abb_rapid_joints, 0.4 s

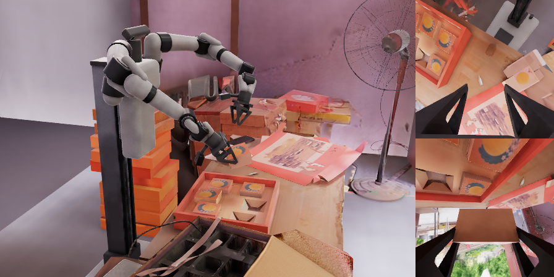R joints -79 58 -97 -98 -90 -7 5, 465 -160 185, 56 47 -69, -52 84 15, 80. L joints -75 54 -74 -92 7 -33 -71, 402 119 228, -19 -33 -93, -56 81 -17, 65. Camera 906 -1661 824, -32 88 -34, 94 34 0
T_ROB_R: MoveAbsJ [-79.2,57.9,-97.1,-97.8,-90.0,-7.0,4.6], vmax, fine, tool0;
T_ROB_R: g_MoveTo 79.5;
T_ROB_L: MoveAbsJ [-74.6,54.1,-73.9,-92.1,7.1,-32.8,-71.2], vmax, fine, tool0;
T_ROB_L: g_MoveTo 64.7;

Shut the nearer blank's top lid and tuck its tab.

T_ROB_R: MoveAbsJ [-77.9,55.9,-94.9,-93.2,-87.0,-10.6,4.0], vmax, fine, tool0;
T_ROB_R: g_MoveTo 76.1;
T_ROB_L: MoveAbsJ [-73.3,55.9,-73.9,-91.8,2.1,-37.6,-67.8], vmax, fine, tool0;
T_ROB_L: g_MoveTo 64.3;
